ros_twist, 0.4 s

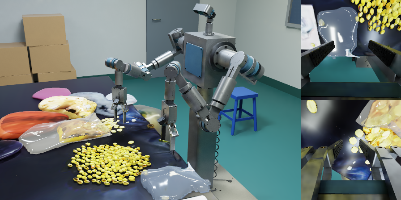R 502 -148 74, 1 1 -100, 72 -70 0, 50. L 417 403 160, 2 -1 -100, 3 -100 1, 93. Camera 940 1617 870, -32 -88 -34, -94 34 0

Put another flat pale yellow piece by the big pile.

right_twist: {linear: {x: -0.004, y: -0.027, z: -0.065}, angular: {x: 0.00, y: 0.00, z: -0.02}}
right_gripper: {position: 0.051}
left_twist: {linear: {x: 0.000, y: 0.000, z: 0.000}, angular: {x: 0.00, y: 0.00, z: 0.00}}
left_gripper: {position: 0.093}
